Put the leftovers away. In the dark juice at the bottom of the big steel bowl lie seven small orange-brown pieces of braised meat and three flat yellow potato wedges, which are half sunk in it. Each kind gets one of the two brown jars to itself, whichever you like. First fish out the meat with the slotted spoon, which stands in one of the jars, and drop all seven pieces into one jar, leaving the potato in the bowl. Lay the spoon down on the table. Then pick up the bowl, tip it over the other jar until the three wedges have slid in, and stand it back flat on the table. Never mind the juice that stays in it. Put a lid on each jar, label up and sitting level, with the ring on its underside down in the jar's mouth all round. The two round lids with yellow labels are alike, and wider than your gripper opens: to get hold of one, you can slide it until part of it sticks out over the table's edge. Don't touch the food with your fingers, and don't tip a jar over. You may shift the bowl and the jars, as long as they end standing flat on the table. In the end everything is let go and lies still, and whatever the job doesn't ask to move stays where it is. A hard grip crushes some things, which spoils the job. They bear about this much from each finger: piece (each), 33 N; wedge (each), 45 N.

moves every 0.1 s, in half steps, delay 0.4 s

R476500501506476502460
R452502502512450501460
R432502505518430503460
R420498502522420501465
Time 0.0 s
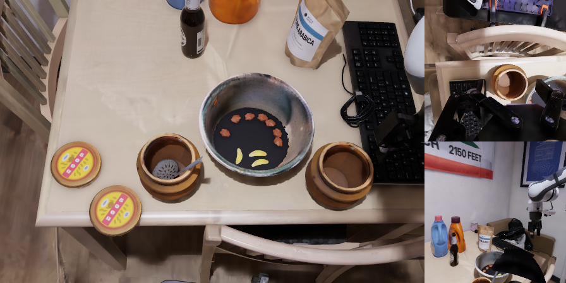C564 R586654313491597479400492504088e555548218

R420494498524416501475
R422492494526416501486
R426494491526414503500
R428494491526414503500
R428494493526414503500
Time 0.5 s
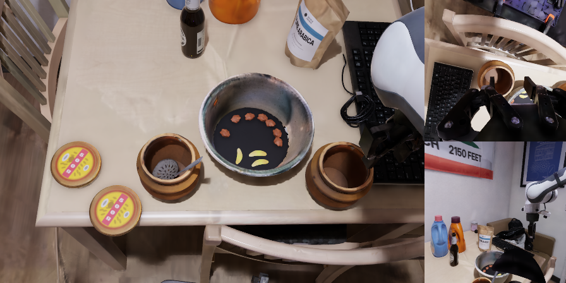C564 R576656315495598483405490471050e555548216

R426496495528414501500
R426496495528414501500
R426496495528414503500
R426494495526414503500
R426494497526414505500
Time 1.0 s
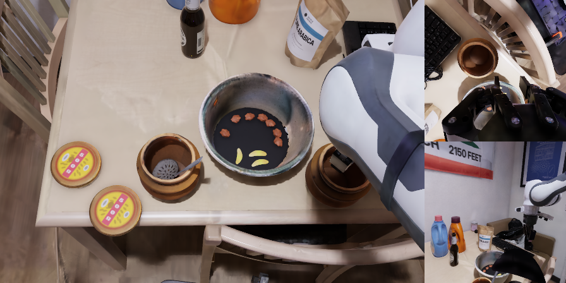C564 R559656316498600496437495422040e556549205

R426494499526414505500
R424494499526414505500
R424496499526414507500
R422496500524414507500
R422496500524414507500
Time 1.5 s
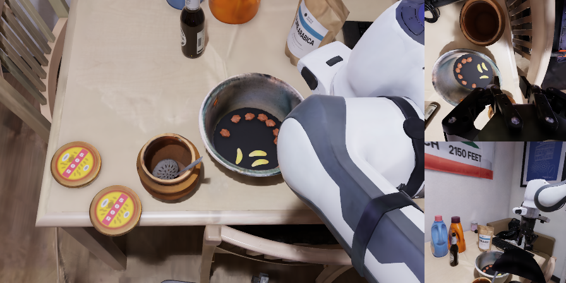C564 R544656317495600508486507401040e560551199

R420496500524416507500
R416502502524418509500
R414506502522422509500
R410514504520426509500
R408520506518428509500
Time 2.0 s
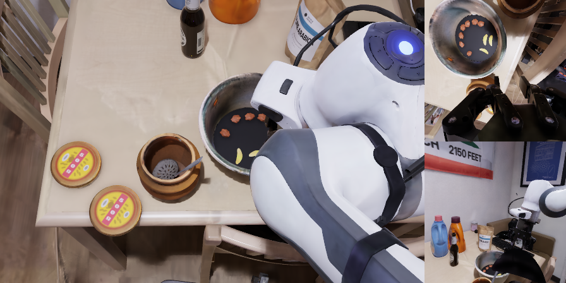C564 R530657317487598515538519410040e567552199

R404534512516434507500
R403546516516438505500
R433540517512458503500
R463528516506476502500
R487512515504490502500
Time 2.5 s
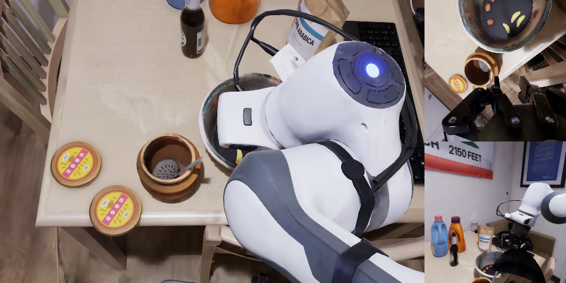C564 R513659317475595518574531440040e573552205

R497498514
R497490514
R497490512
R496492510
R496496506
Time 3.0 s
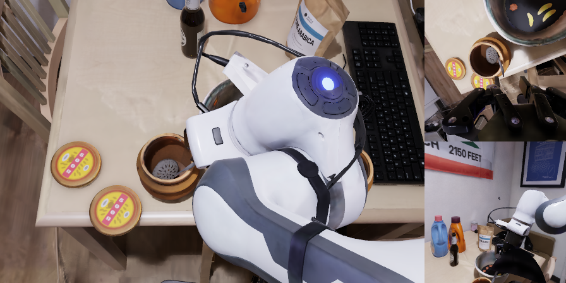C564 R505665318472594517583533455040e571550214

R498498502
hold
hold
hold
R492522504500498498490
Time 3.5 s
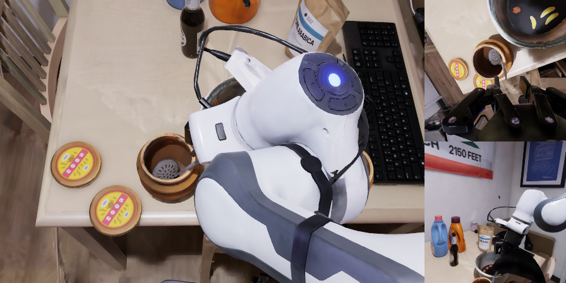C564 R505664319470594518583535456040e572550214

R486542511500496498490
R483560515498496498484
R483570517498496496492
R485568517498498496494
R487560517
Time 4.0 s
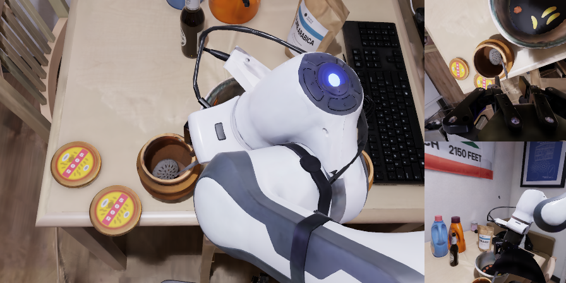C564 R504665320469593518583536457030e570550217

R489552517
R489546517
R495532512502500496494
R498520510502500496494
R500508506500500496495
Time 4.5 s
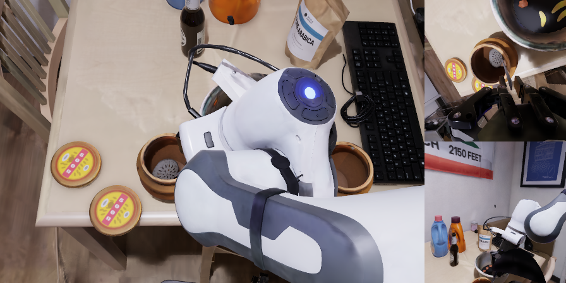C564 R500676321469593517583536457022e564549226

R500502504
hold
hold
hold
hold
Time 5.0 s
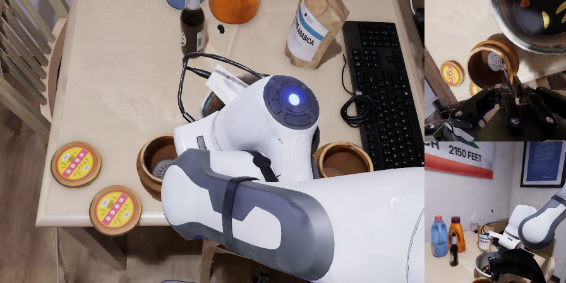C564 R499680323470594517584534458016e559548231

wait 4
R500500498500500500484
R500500498500500500484
R500500498500500500486
hold
hold
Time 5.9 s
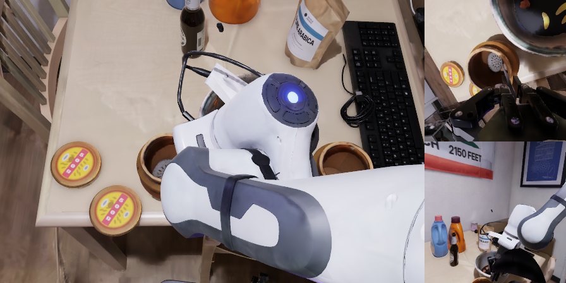C564 R499680323470594517584534458014e558548231

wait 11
R500480498
R500460498498504500497
R502434496
R504414496498506502497
R506392496498504504497
R508380496498504502497
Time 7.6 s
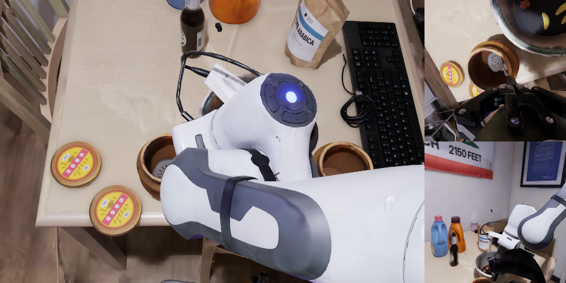C564 R499679323472595517585533458003e560548229

R504368498498504500497
R500360500498502498497
R504368508496508494497
R511380518494512492497
R530408535489522488497
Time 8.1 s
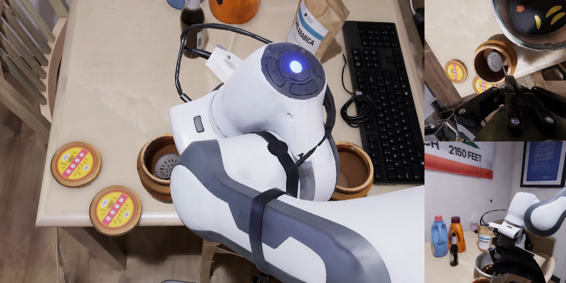C564 R501664322474596515584530455003e566549220

R544432550487530487497
R561460565485540485497
R572480579485546485497
R574496589485548483497
R574504595485548483497
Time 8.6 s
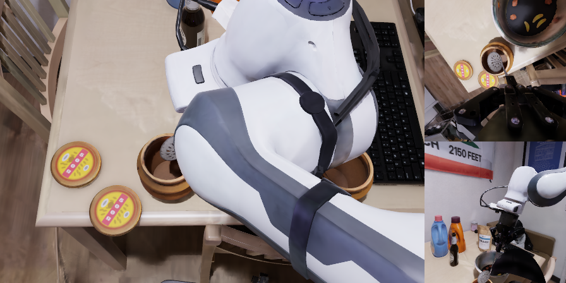C564 R505644325481597512581523446003e569550214

R566522593485542485497
R558536589485536487497
R548560578487524489497
R537576566490516492497
R527592557492508494497
